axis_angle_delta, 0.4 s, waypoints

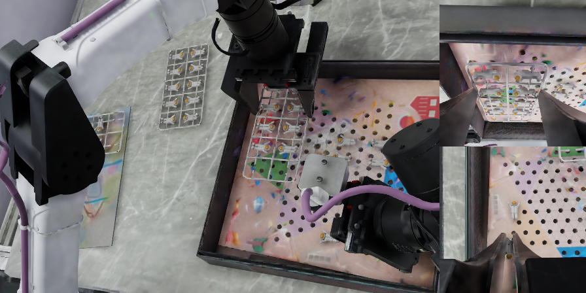R 186 -41 43, 4 83 -55, 100 -7 -3, 10. L 364 79 52, 0 1 -100, -4 -100 -1, 76. Camera 2 -200 718, 36 44 -82, 21 -90 -39

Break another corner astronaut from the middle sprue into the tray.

right position: 0.6 0.5 -0.8; rotation: 0.54 -0.82 0.19 2.9; gripper: 0.0
left position: -3.0 3.7 4.8; rotation: -0.09 -0.02 1.00 17.1; gripper: 3.6
